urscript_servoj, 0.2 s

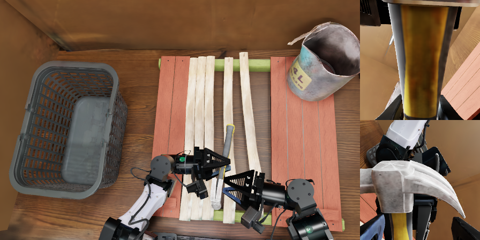R joints 21 50 37 0 -58 -78, 192 -18 310, 18 98 -12, 43 3 90, 60. L joints -20 87 33 64 69 55, 254 -14 263, 1 -100 7, -43 -6 -90, 29. Camera 156 7 1128, 26 13 -96, 4 -99 -13
servoj([0.3740, 0.8778, 0.6513, -0.0069, -1.0099, -1.3599]) # right
rq_move(105) # right
servoj([-0.3466, 1.5135, 0.5716, 1.1126, 1.2017, 0.9594]) # left
rq_move(183) # left

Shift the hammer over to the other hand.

servoj([0.4093, 0.9323, 0.6367, 0.0188, -0.9283, -1.4043]) # right
rq_move(104) # right
servoj([-0.3572, 1.5156, 0.5716, 1.1120, 1.2005, 0.9614]) # left
rq_move(255) # left
